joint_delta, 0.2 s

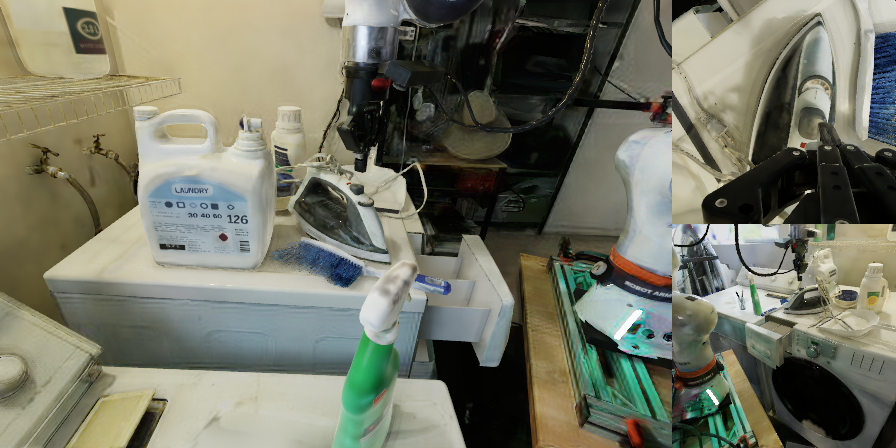R joints 36 -1 -17 -113 0 114 29, 529 176 302, -1 0 -100, 19 98 0, 0. Camera 330 719 485, 36 -81 -47, -90 -43 4

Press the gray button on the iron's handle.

R498507498472501539495500
